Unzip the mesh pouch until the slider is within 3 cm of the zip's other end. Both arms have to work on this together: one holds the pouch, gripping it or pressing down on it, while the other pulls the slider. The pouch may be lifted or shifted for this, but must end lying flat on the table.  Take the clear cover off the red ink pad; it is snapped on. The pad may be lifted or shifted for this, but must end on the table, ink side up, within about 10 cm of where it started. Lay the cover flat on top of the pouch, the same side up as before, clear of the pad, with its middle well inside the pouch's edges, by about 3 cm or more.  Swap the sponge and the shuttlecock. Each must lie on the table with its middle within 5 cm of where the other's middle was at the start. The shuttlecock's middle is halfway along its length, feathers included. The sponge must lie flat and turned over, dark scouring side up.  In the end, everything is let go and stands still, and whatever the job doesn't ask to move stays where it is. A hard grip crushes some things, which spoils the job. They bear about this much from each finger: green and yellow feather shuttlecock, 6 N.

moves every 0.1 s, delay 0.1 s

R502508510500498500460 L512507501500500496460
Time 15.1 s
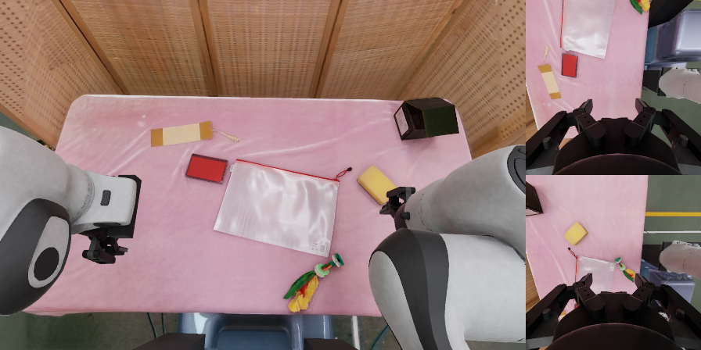C569 R565645274500600502496502400085e559561157 L438646280502600501501501400085e434561162

R503517520500497500460 L523515503500499493460
R505524527499496500461 L531521504500499491460
R505523528499496500471 L529521505501499491460
R505520527500496500481 L530518504501500490460
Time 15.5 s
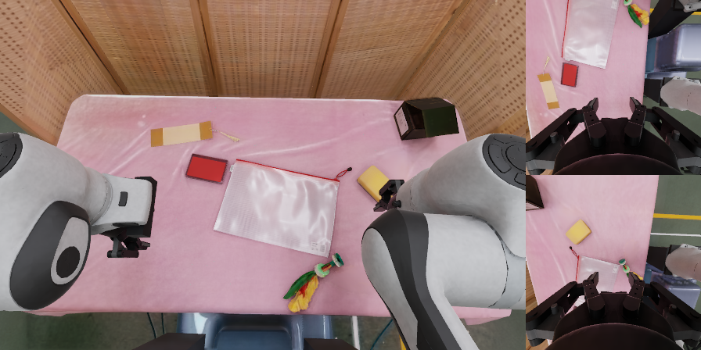C569 R567654284500600501502501400052e560557167 L449653281513599501502501400054e432560164

R505521526500496500490 L529518503501500490460
R505523526500496500500 L530519504500499491460
R505521527500496500500 L530519505500499491465
R505521527500496499500 L530520505500500490474
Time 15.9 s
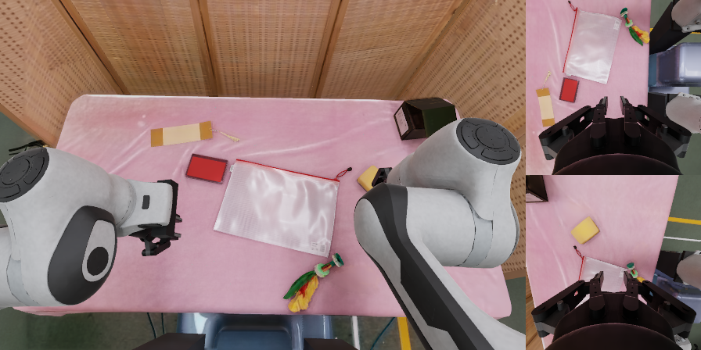C569 R569663294499600502508502400041e561554183 L461661282526597502503501400017e430558170

R505521527500496499500 L529519505501499490483
R504522527500496500500 L529519504501499490492
R505522527499496500500 L531519504501500491500
R505522527499496500500 L530519505500500491500
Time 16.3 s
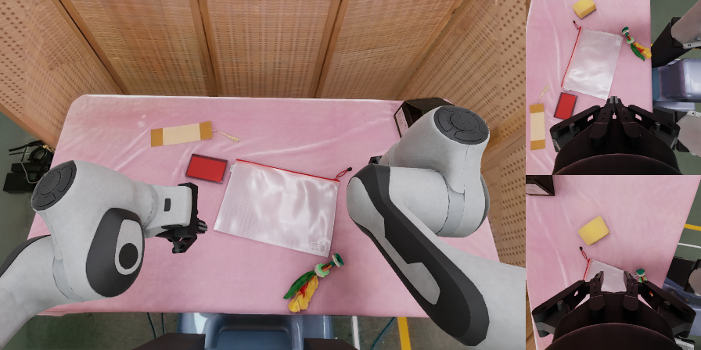C569 R571672305500600501514501401041e562554199 L474669283539592503504501400002e429556179

R504522528500495500500 L530520505500499491500
R504521527500496501500 L530518505501499490499
R504521527500496501500 L530518505501499490499
R505522527500496500500 L530519505501499490499
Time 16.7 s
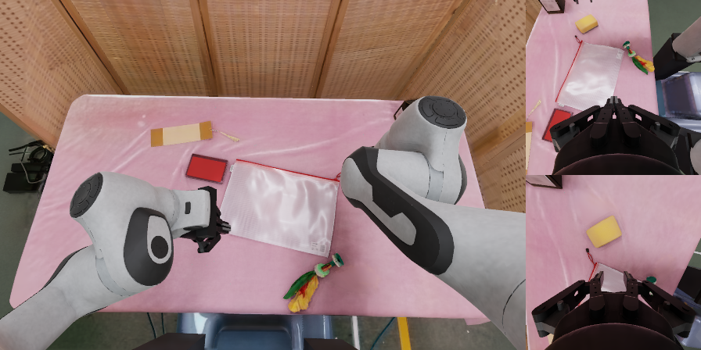C569 R572681316500600500521500402041e562558214 L486677285551586503505501400002e431554192

R504523527500496500500 L530519506501499490499
R504522527500496500500 L530519506501499490499
R504521528500496500500 L530519506501499491499
R505522527499496500500 L530518506501499491499
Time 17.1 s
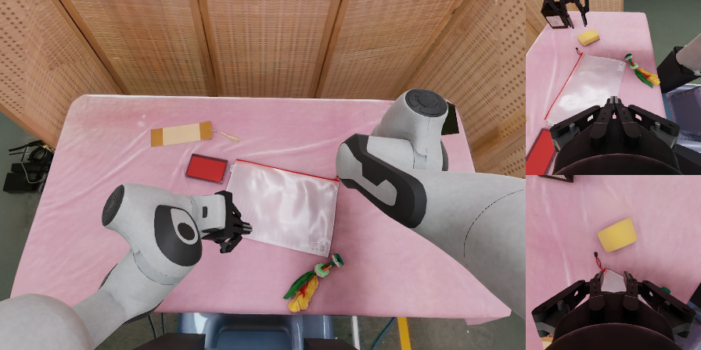C569 R574691327501600501527500404041e563563228 L498685286562578505506501400002e438555205

R504523526499496501500 L531518505501500490499
R504524526500496501500 L530518505501500490499
R504524525500495500500 L529519506501499491499
R502525517 L530520505501499491499
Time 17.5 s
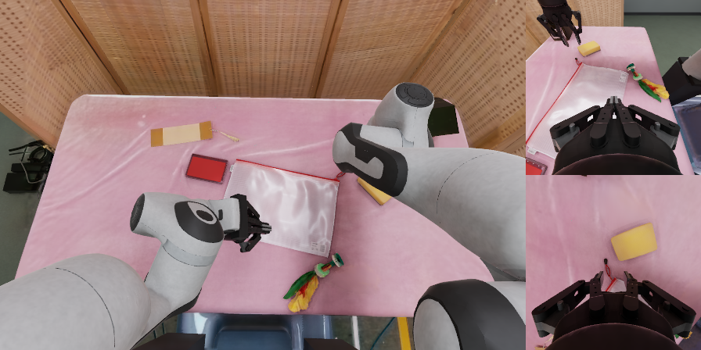C569 R576701337500600500533500406041e564570240 L511692288572569505507500400002e447558217

R501524511 L530520505501499490499
R501518504 L526522505500499490499
R501513502 L523523505500499491499
R500505501 L515524504501499495499
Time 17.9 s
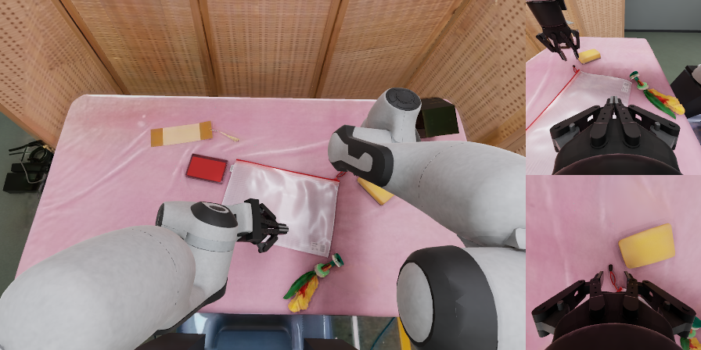C569 R576709339501600500534499406041e564575246 L522701289581558506508499400002e456563227

L508523503
L504515502
L503511502
L501512502
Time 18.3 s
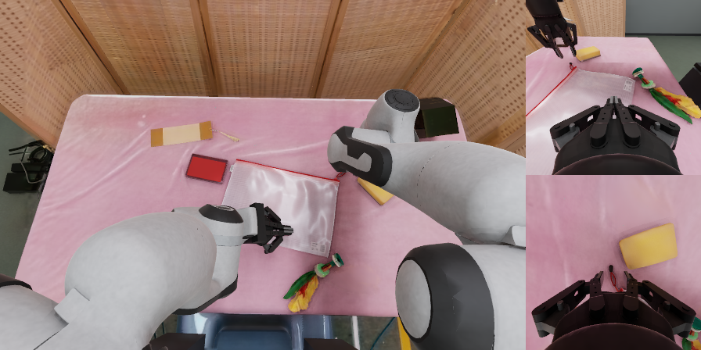C569 R576709339501600500534499406041e564576246 L524708289582557507508500400002e461568234

L500513500
L500510501
L501507502
L501507501
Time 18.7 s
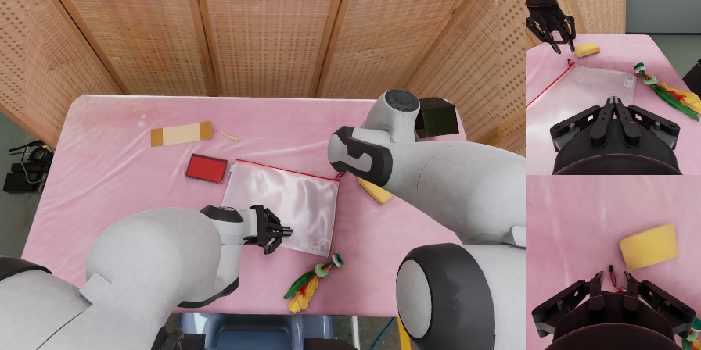C569 R576709339501600500534499406041e564576246 L524712289582557507508500400002e463571237

L501506501
L500506501
L500506501
L501506500
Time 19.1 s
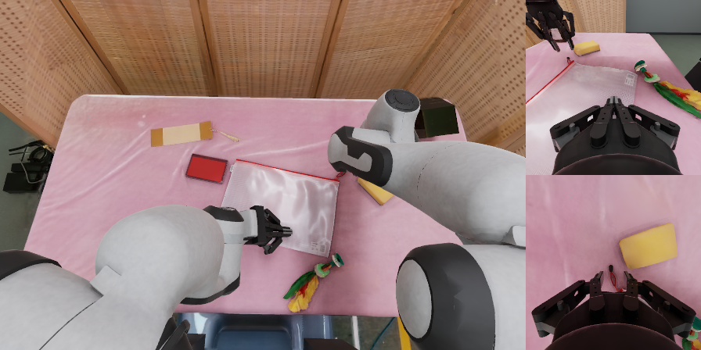C569 R576709339501600500534499406041e564576246 L524715289582557507508500400002e464572238

L501503500
hold
hold
hold
R498508502500497500488 L500502501
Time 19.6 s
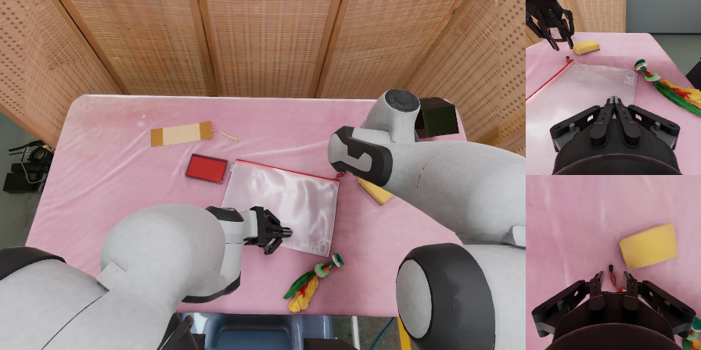C569 R576709339501600500534499406041e564577247 L524715289582557507508500400002e464573239

R497515505500494500488 L500504501
R498520505500497500492 L500505501
R500518503 L500506500
R501510500 L499508500
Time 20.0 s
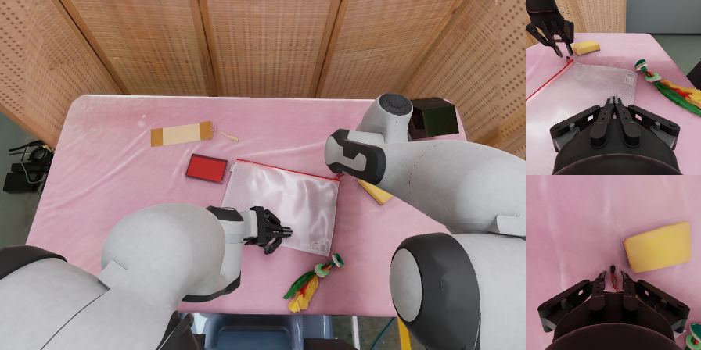C569 R575716340500600499538499408029e564579250 L525716290582557507508500400002e464573239

R500506501 L499509500
R500505501 L499510500
R500506501 L499511499
R500504501501500500471 L499511499
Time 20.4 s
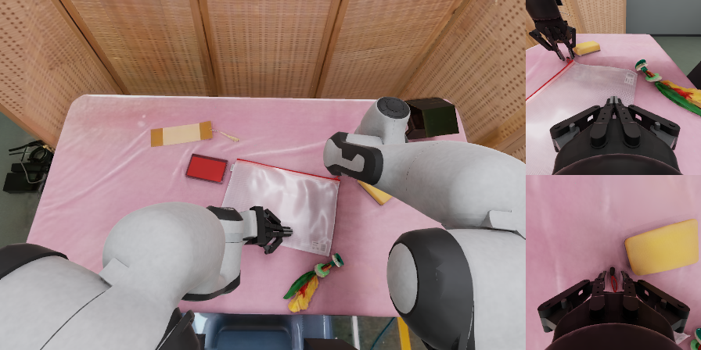C569 R575718341500600499538499408029e565581251 L525716290583556507508500400002e464573240

R500503500501500500471 L498511499
R501503499500500500475 L498511499
R502503497499500500485 L498511499
R502503497499500500491 L498510498
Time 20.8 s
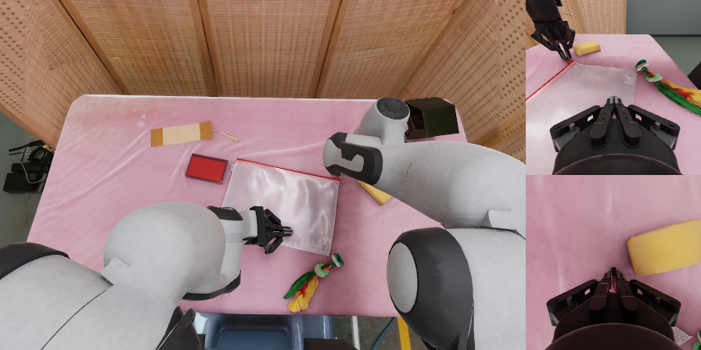C569 R575718341500600500538500408009e565581251 L525716290583556507509500400002e465573240

R502503497499500500491 L498510498
R495501499499494500491 L498510498
R487498502499488500491 L498510498
R478495504499484500491 L498510498
R474492505499481500491 L498510498
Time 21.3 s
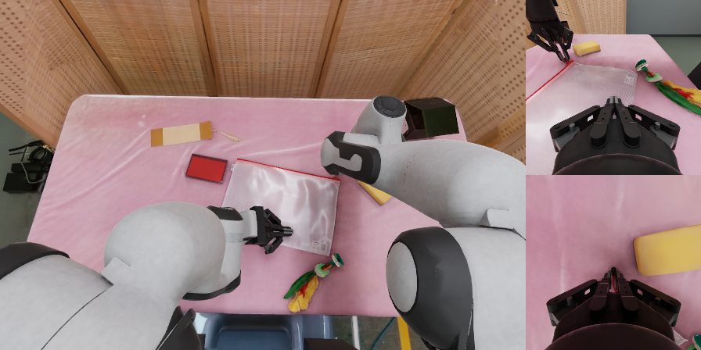C569 R570717343500600501552501415009e564581252 L525716290583555507508501400002e465573240

R473492505499481499491 L497511498
R472494505499481499491 L497511499499500503499
R470497505499481500491 L497512499499500503499
R469498505499481500491 L497512499499500503499
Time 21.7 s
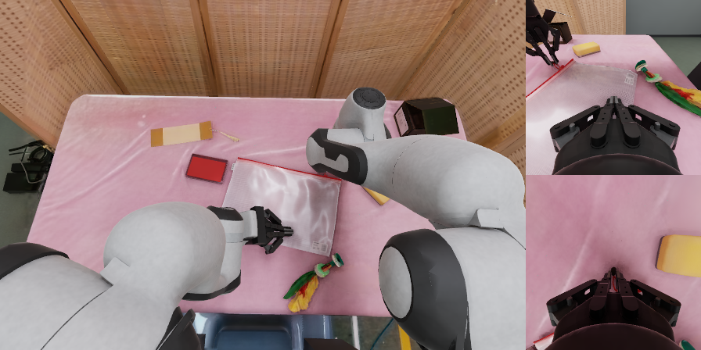C569 R559715347500600501575501434009e562582252 L525716290583555507508501400002e465573240

R469499504499481500491 L497512499499500503499
R467499504499481500491 L497512499499500503499
R466499503498481500491 L497512499499500503499
R466499503498481499491 L497511499499500503499
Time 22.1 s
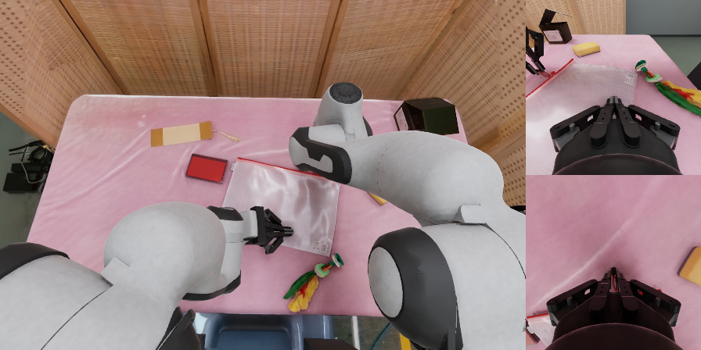C569 R546715350500600501591501458009e560584254 L525716290583555507508501400002e465573240

R465499502499482499491 L497511499499500503499
R464499502499482500491 L497511499499500503499
R465500501499481500491 L497512499499500503499
R465500501498481500491 L497512499
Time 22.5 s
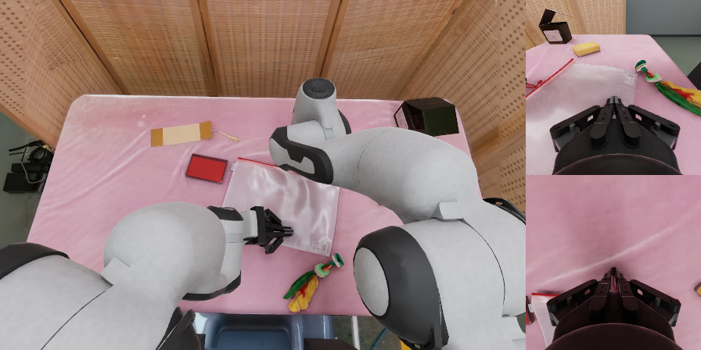C569 R532715353500600501599500486009e556587256 L525716290583555507508501400002e465573240

R464500500499482499491 L497511499
R463500500499482499491 L497511499
R463500500499482500491 L497511499
R464500499499482500491 L497511499
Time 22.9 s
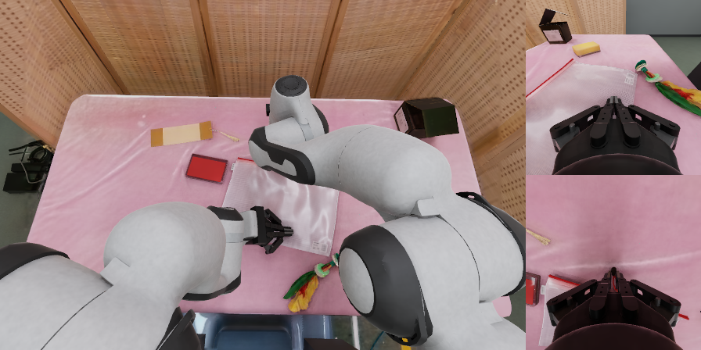C569 R517715354500600501599500515009e553591258 L525716290583555507508501400002e465573240

R464500499499482500491 L497511499
R463499499499482499491 L497511499
R463499502499490499491 L497511499
R464499504 L497511499
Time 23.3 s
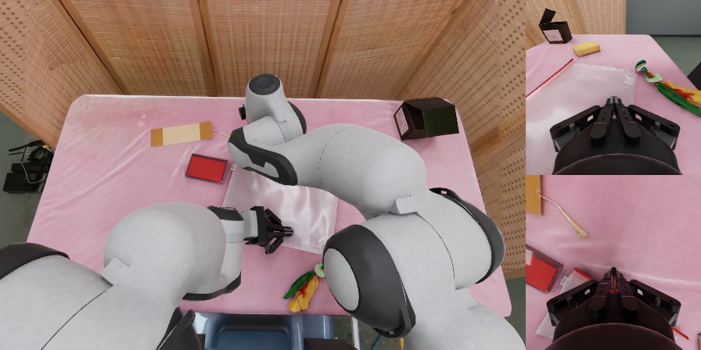C569 R502715355500600500593500537009e548595260 L525716290583555507508500400002e465573240

R464499505 L497511499
R464500506 L497511499
R466500506 L497511499
R471499505 L497511499
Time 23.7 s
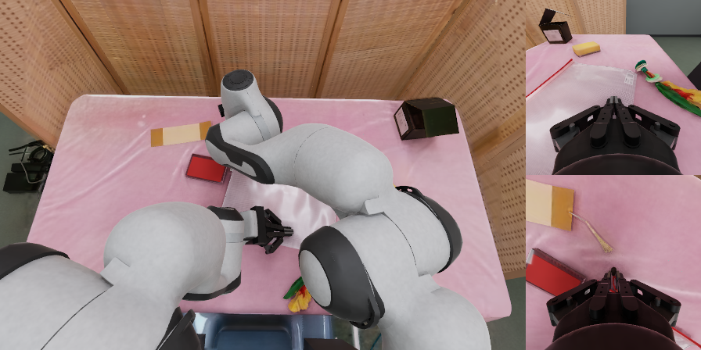C569 R488715357500600500593500537009e542602262 L525716290583555507508500400002e465573240

R478499504 L497511499
R483499504 L497511499
R485499503 L497511499
R487499503 L496511498
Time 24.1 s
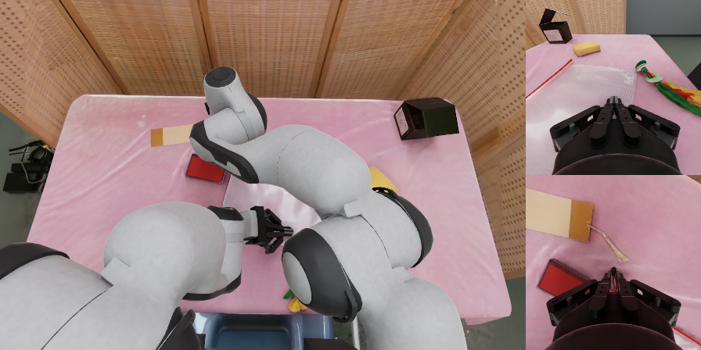C569 R480715359500600500593500537009e537607263 L525716290583555507508501400002e465573240

R489499502 L496511498
R491499502 L496511498
R494499501 L496511498
R494499501 L496511498
